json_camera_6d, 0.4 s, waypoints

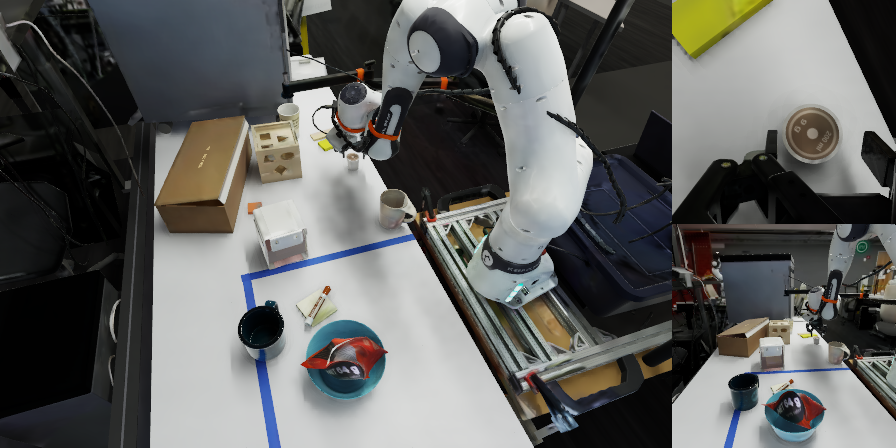R 62 -239 1260, 5 28 96, 99 9 -8, 65. Camera 871, 0 -64 -76
{"arm": {"position": [0.062, -0.239, 1.260], "rotation": [0.104, -0.957, 0.270, 0.993, 0.087, -0.075], "gripper": 0.065}}

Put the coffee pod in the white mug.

{"arm": {"position": [0.059, -0.238, 1.277], "rotation": [0.098, -0.958, 0.269, 0.994, 0.081, -0.075], "gripper": 0.066}}
